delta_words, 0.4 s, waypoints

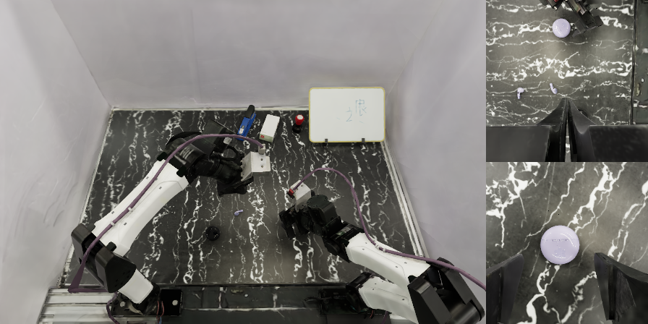R 169 923 373, -44 64 63, 81 -1 58, 79. L 6 717 365, 70 71 1, 1 0 -100, 0. Camera 975, 0 84 54, 100 0 0

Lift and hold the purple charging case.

R left 9 down 27 away 12 cw 1 open 1 L left 1 down 1 near 1 tipaway 0
